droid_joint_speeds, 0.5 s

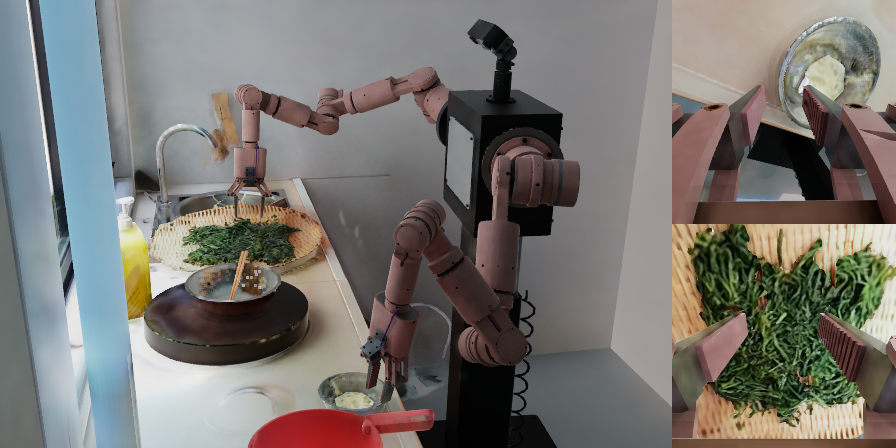R joints -30 58 75 -58 48 109 -78, 539 -359 122, 6 12 -99, 100 3 6, 62. L joints -94 -69 66 -135 -55 130 -63, 309 504 78, 11 -19 -97, 51 -83 22, 34. Camera 521 1713 844, -10 -93 -34, -99 11 0

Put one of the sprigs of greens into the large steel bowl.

[0.39, 0.39, -0.19, 0.88, -0.39, -0.32, -0.83, 0.36, -0.15, 0.33, -0.19, 0.00, -0.57, 0.12, -0.33, 0.53]
